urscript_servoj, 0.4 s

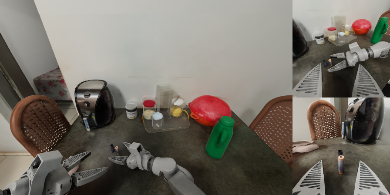R joints -73 -8 -32 -86 -3 -4 26, 335 198 33, 50 81 -30, 85 -52 0, 105. L joints 165 45 -49 -144 -43 1 -17, 169 232 195, 70 -51 -50, -60 -80 0, 104. Base. Camera -117 26 662, 87 0 -50, 0 -100 -1
servoj([-1.2805, -0.1422, -0.5600, -1.4935, -0.0487, -0.0691, 0.4600]) # right
rq_move(33) # right
servoj([2.8764, 0.7937, -0.8507, -2.5103, -0.7584, 0.0215, -0.2948]) # left
rq_move(34) # left
set_base([0.000, 0.000, 0.0000])

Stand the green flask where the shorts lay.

servoj([-1.3556, -0.2085, -0.5185, -1.6749, -0.0402, -0.1381, 0.4908]) # right
rq_move(31) # right
rq_move(32) # left
set_base([0.000, 0.000, 0.0005])
